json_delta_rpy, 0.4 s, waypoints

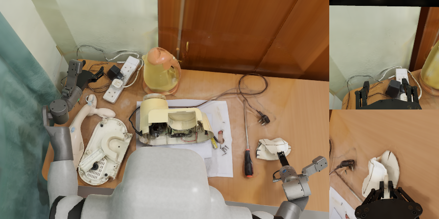R 314 -456 53, 64 -11 -76, -71 -47 -52, 10. L 571 340 210, 93 -23 -29, -25 -97 -3, 72. Camera -10 8 1265, 37 2 -93, 9 -100 1

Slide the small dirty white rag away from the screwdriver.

{"right": {"position": {"x": -7.4, "y": -4.4, "z": -8.7}, "rotation": {"roll": -0.1, "pitch": 0.5, "yaw": 0.0}, "grip": 0.00}}
